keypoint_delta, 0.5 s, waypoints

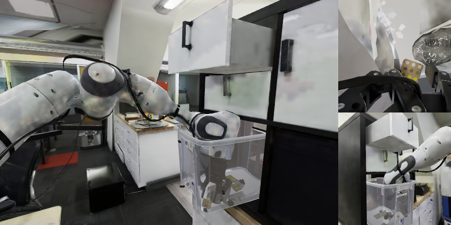R 158 427 586, -25 96 -13, 95 22 -21, 41. Camera 504, 0 15 99, 100 -1 0

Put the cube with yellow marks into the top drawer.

R502512500498497500489498503
